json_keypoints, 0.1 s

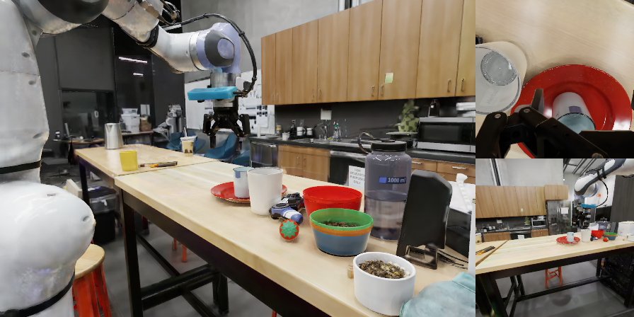R 546 3 174, -3 4 -100, 1 100 4, 88. Camera -184 -474 282, 85 51 -15, 51 -86 -4
{"arm": {"points": [550.3, -1.1, 293.7, 545.8, -50.9, 171.9, 547.0, 57.2, 175.7]}}

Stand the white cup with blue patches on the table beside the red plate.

{"arm": {"points": [627.2, 1.8, 284.2, 625.2, -51.4, 163.8, 627.5, 56.8, 164.6]}}
